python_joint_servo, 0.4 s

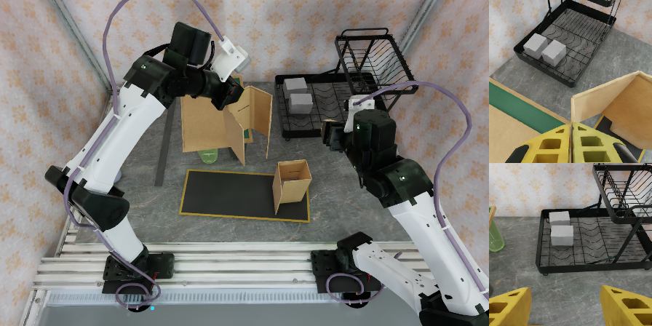R joints 21 48 59 -38 20 10, 281 -252 318, 90 0 -44, 0 -100 0, 54. L joints -32 101 119 -58 18 13, 352 0 367, 43 -66 -62, -83 -56 2, 2. Camera -131 -2 854, 49 -1 -87, -2 -100 0
right.servo_j([0.368, 0.844, 1.026, -0.669, 0.354, 0.169])
right.gripper.move(0.054)
left.servo_j([-0.556, 1.764, 2.076, -1.009, 0.311, 0.222])
left.gripper.move(0.002)

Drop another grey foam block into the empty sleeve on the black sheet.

right.servo_j([0.219, 1.014, 0.996, -0.512, 0.133, 0.063])
right.gripper.move(0.058)
left.servo_j([-0.602, 1.637, 1.912, -1.009, 0.403, 0.335])
left.gripper.move(0.000)
